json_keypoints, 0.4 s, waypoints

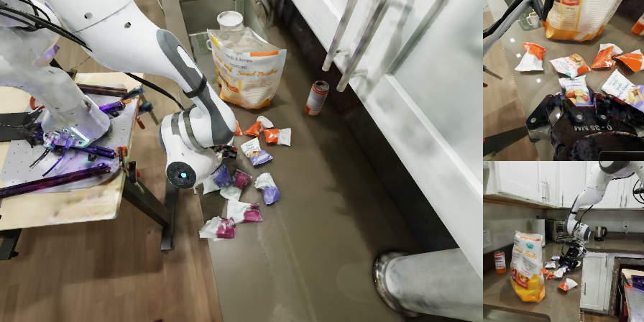R 486 -110 12, 26 67 -69, 93 -36 0, 55. Camera 512 -549 703, 4 47 -88, 100 -8 0
{"arm": {"points": [455.0, -190.9, 95.2, 450.9, -96.6, 12.1, 521.2, -123.6, 12.1]}}

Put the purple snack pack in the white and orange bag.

{"arm": {"points": [459.5, -178.8, 138.6, 470.2, -94.3, 52.2, 503.4, -106.0, 52.1]}}
